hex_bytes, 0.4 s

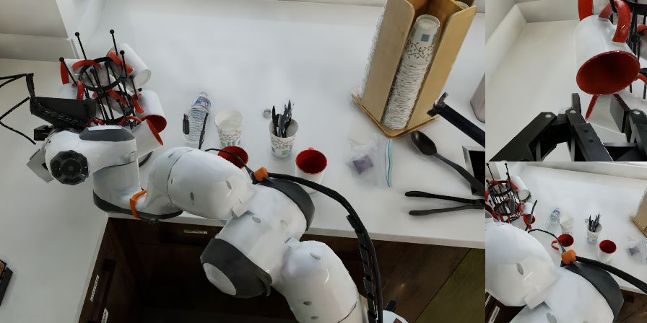R -445 954 823, -36 55 76, 92 32 21, 37. Camera 1245, 0 80 60, 100 0 0

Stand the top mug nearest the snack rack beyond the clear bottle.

7FD8068038027EF805936
